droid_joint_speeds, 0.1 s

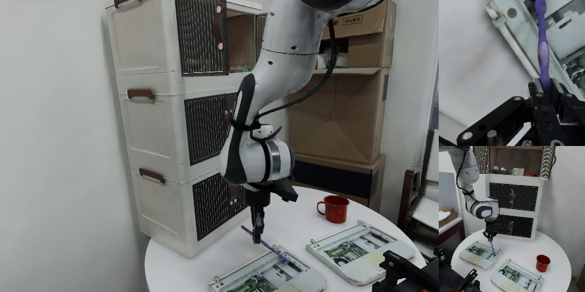R joints 16 55 -8 -111 33 163 -76, 558 63 100, 1 5 -100, -84 55 2, 13. Camera 18 501 580, 82 -50 -26, -53 -84 -6

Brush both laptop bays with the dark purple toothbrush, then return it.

[-0.09, -0.04, 0.07, -0.06, 0.01, 0.04, -0.05, 1.00]
